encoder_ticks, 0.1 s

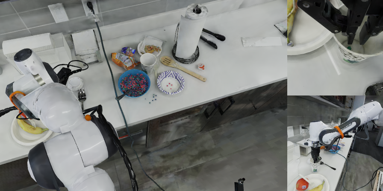R joints 4 28 30 -100 -17 124 -41, 571 326 85, 0 0 -100, 99 -16 0, 17. Camera 101 -113 1037, 45 0 -89, 1 -100 0
2089,2369,2390,913,1852,3455,1580,17

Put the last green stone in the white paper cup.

2089,2367,2390,915,1856,3454,1577,16
